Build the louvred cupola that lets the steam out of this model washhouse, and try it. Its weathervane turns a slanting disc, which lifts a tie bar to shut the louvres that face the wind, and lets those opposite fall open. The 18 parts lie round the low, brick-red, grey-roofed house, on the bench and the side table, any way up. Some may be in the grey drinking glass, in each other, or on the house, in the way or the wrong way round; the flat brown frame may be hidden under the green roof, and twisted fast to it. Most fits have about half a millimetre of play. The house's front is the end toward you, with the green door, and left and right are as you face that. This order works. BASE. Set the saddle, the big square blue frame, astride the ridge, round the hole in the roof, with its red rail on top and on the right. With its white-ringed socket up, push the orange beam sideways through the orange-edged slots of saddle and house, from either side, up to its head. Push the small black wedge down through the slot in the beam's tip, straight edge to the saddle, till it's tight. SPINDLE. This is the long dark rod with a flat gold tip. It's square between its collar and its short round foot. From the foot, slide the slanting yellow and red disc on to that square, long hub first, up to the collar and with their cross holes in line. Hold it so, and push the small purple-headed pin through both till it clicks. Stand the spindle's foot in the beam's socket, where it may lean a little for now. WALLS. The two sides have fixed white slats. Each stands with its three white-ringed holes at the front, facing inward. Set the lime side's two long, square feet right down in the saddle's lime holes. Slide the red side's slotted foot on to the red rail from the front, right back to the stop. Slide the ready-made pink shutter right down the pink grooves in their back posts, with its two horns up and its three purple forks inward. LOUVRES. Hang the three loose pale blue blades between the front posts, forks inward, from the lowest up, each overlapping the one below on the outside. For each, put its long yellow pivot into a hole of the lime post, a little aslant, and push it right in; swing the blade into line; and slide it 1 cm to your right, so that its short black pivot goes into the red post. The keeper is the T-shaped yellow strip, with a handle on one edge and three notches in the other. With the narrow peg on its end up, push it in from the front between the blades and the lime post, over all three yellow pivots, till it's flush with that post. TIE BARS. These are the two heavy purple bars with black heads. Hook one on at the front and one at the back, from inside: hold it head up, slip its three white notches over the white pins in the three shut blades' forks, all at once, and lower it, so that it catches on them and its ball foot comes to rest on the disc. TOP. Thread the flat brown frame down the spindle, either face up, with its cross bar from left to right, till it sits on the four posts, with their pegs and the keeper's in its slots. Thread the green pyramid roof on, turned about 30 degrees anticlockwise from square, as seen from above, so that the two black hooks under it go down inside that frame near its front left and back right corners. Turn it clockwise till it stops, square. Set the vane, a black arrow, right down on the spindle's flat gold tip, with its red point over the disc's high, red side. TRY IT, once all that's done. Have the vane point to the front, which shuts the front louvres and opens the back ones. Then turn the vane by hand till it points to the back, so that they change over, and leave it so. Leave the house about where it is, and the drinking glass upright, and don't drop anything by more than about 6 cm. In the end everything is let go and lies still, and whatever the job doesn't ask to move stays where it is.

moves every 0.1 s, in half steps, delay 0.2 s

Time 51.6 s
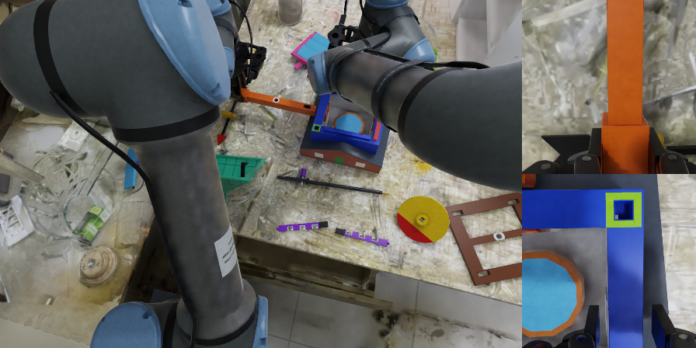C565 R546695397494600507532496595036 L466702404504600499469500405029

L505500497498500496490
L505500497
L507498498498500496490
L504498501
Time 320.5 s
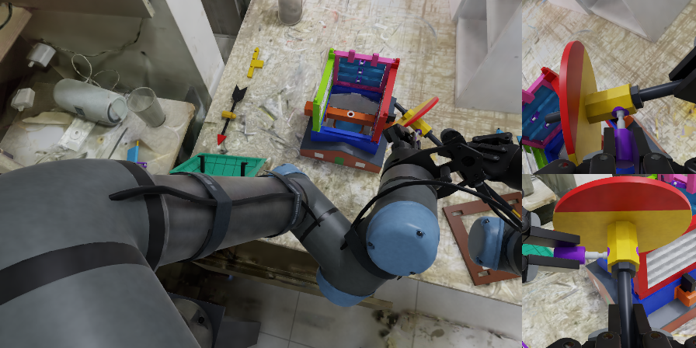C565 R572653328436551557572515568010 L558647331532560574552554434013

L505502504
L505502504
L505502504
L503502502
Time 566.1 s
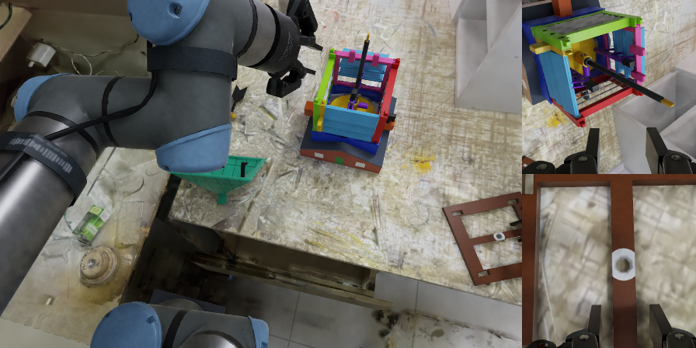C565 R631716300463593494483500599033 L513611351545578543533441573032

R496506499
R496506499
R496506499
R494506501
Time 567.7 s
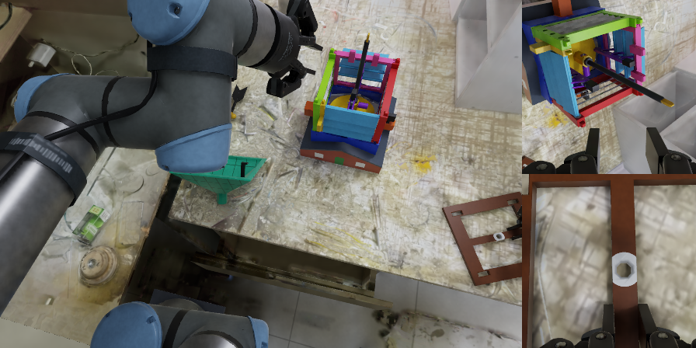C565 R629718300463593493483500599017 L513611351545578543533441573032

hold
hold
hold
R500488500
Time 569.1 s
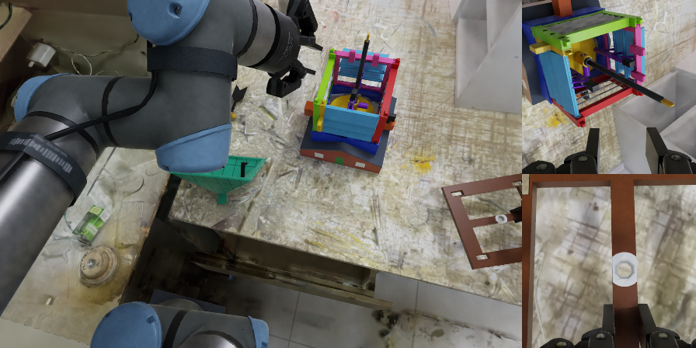C565 R621696308463593495489501599017 L513611351545578543533441573032

R442400556500510500490
R444398558500510500490
R444400558501510498490
R442398556503510500490
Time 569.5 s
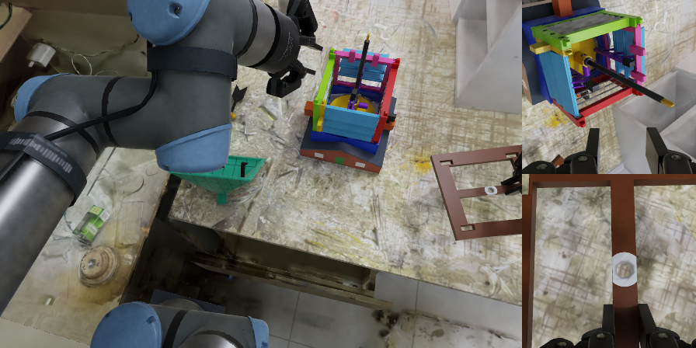C565 R610678318463593497495501600017 L513611351545578543533441573032

R444398555502510501490
R444398555500510500490
R442400556500510500490
R441400555500510500490
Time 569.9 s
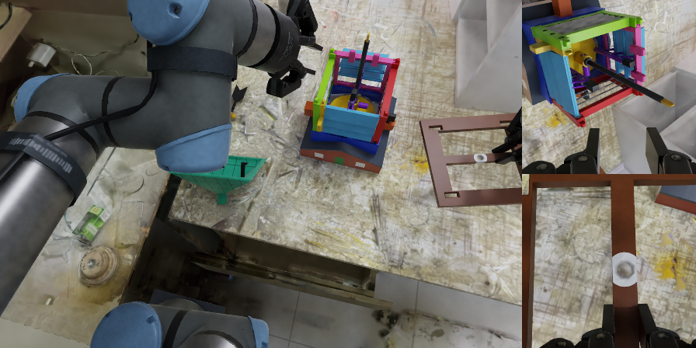C565 R600659329462593500502500600017 L513611351545578543533441573032

R441400558500510500490
R440402559500512500490
R440404559500512500490
R437408560500512500490
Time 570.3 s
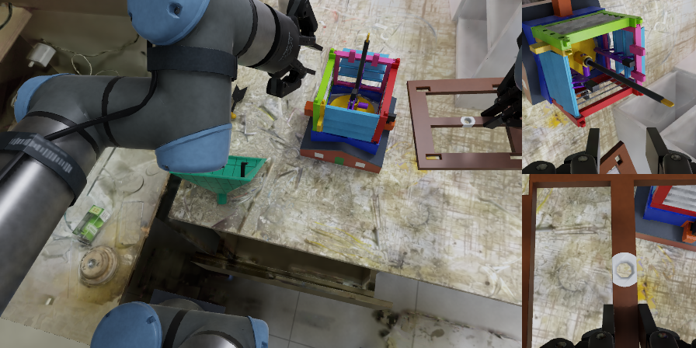C565 R589641339463593503508501600017 L513611351545578543533441573032

R433410562500510500490
R428418568500512500490
R427426572500514500490
R444454555500510500490
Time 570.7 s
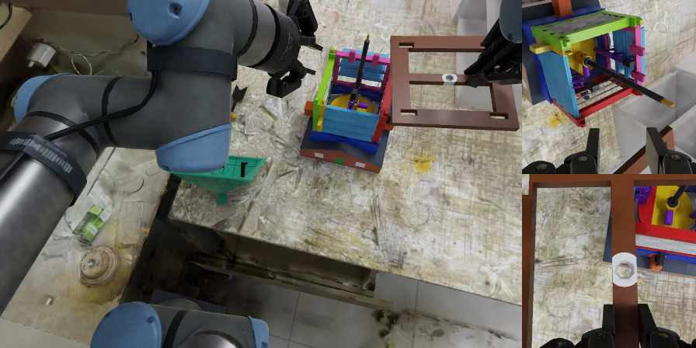C565 R577625351463593505516500599017 L513611351545578543533441573032

R464476533500506500490
R479492519
R477490523500504500490
R477490523500504500490
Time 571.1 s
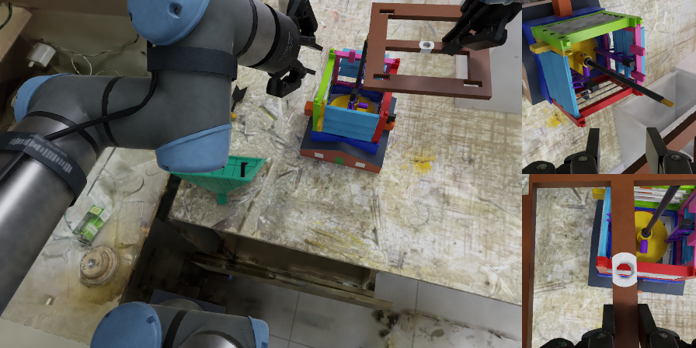C565 R569618359463593507521501598017 L513611351545578543533441573032

R477490523500506500490
R477488523
R479490519501504498490
R479496519
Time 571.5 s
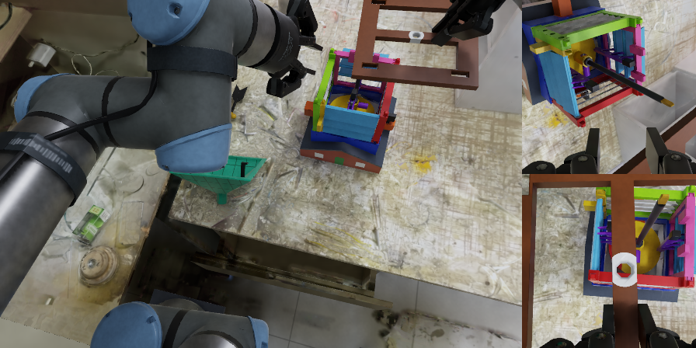C565 R565617363463593508524501597017 L513611351545578543533441573032

R478502521500504500490
R476504524
R477504523500506500490
R477504523
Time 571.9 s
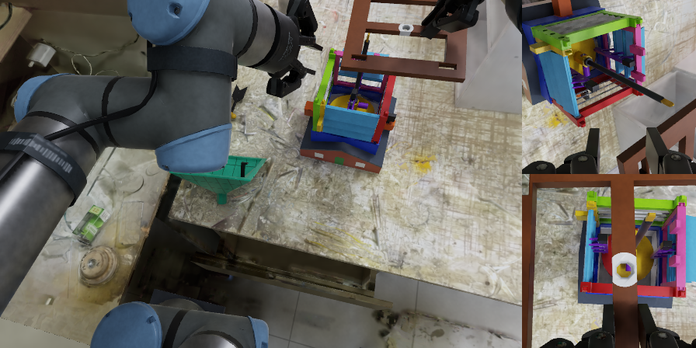C565 R561616367464593509526500597017 L513611351545578543533441573032

R477504523500506500490
R478504521
R481504518
R483506515500502500490
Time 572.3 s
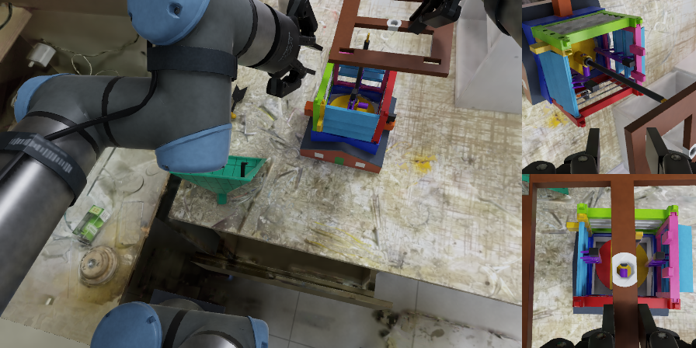C565 R557617371464593510529500596017 L513611351545578543533441573032

R487510513
R488510511
R490510510
R490508510500502500490
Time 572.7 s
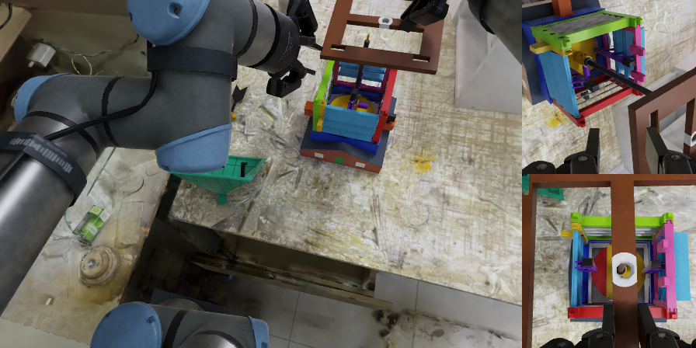C565 R555619373464593511530501595017 L513611351545578543533441573032

R491508508
R491506508
R492506507
R492506507
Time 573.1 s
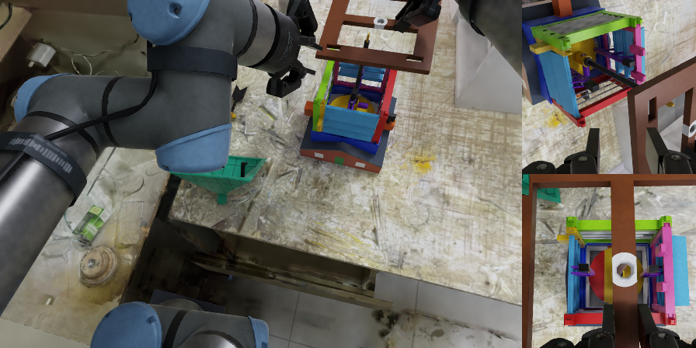C565 R553620374464593511531501595017 L513611351545578543533441573032

R493504505501502498490
R493504505
R495504503
R495504503
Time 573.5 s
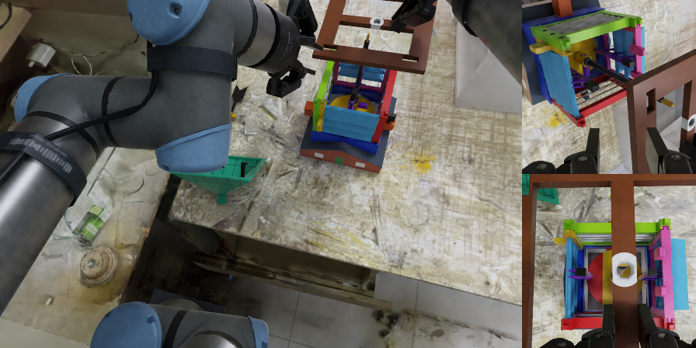C565 R552621376465593512531500595017 L513611351545578543533441573032

R496504502
R496504502
R497504500
R496506502
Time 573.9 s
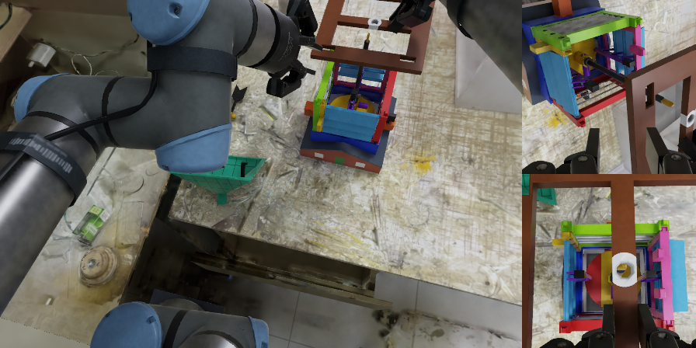C565 R551622376465593512531500595017 L513611351545578543533441573032

R497508500
R497508500
R497508500
R496506502
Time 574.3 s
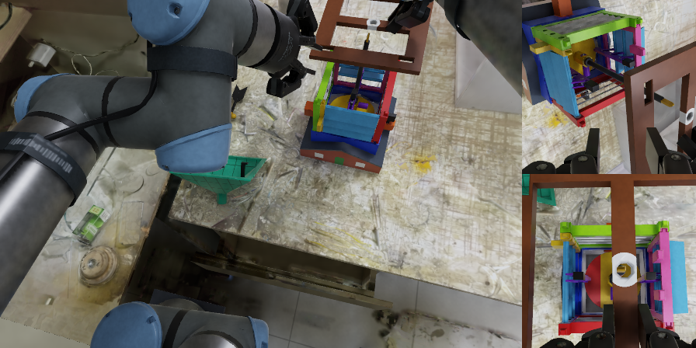C565 R551622376465593512531500595017 L513611351545578543533441573032

R496506502
R497506500
R497504500
R498504499
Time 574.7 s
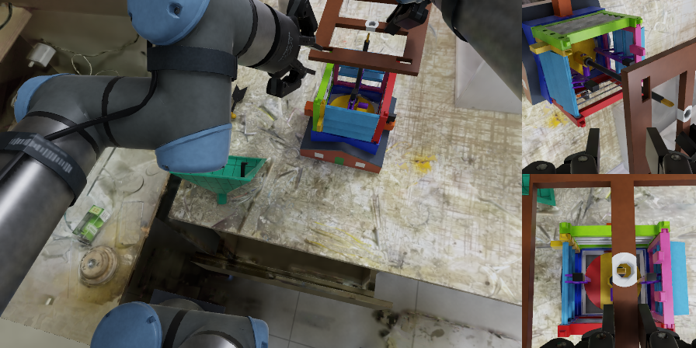C565 R550623377465593512531500595017 L513611351545578543533441573032

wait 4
R500508500500502503490
R500516500
R500518500
R503518500
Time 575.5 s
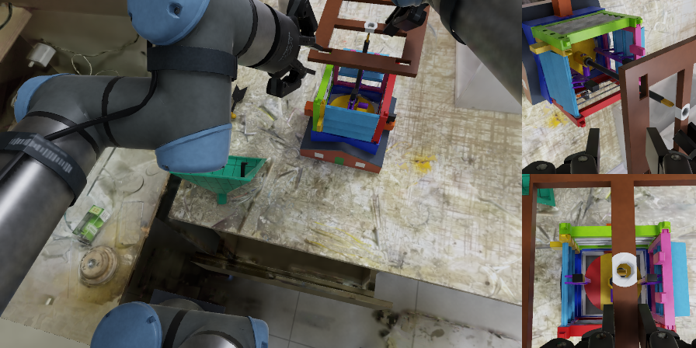C565 R550625376464592512532500595017 L513611351545578543533441573032

R503518500
R503522500
R500522500
R500522500
